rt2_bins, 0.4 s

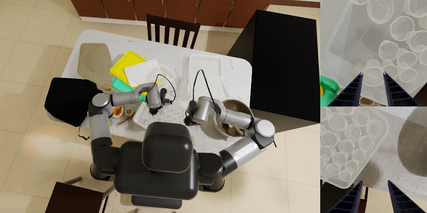R 249 -199 154, 0 0 -100, 18 -98 0, 48. L 347 64 86, 0 0 -100, -98 -22 0, 40. Camera 28 -2 1201, 30 1 -95, 8 -100 1

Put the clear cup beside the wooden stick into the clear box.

0 128 128 128 128 128 128 136 130 127 105 128 128 128 163
